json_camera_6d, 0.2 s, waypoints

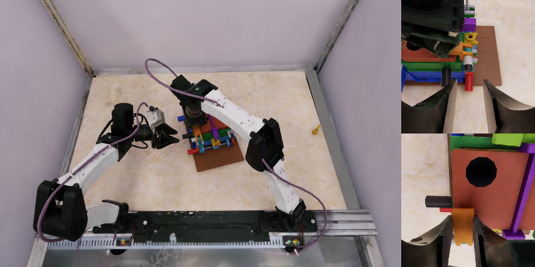R -21 -32 950, -7 17 98, 96 -25 12, 23. L -91 8 880, 95 -9 30, 24 81 -53, 33. Camera 945, -3 -49 -87
{"right": {"position": [-0.021, -0.032, 0.950], "rotation": [-0.267, -0.952, 0.150, 0.961, -0.251, 0.116], "gripper": 0.023}, "left": {"position": [-0.091, 0.008, 0.880], "rotation": [0.197, -0.580, -0.790, 0.242, 0.810, -0.534], "gripper": 0.033}}

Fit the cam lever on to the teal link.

{"right": {"position": [-0.021, -0.030, 0.954], "rotation": [-0.263, -0.952, 0.156, 0.962, -0.249, 0.109], "gripper": 0.020}, "left": {"position": [-0.091, 0.008, 0.880], "rotation": [0.198, -0.581, -0.789, 0.242, 0.809, -0.535], "gripper": 0.033}}
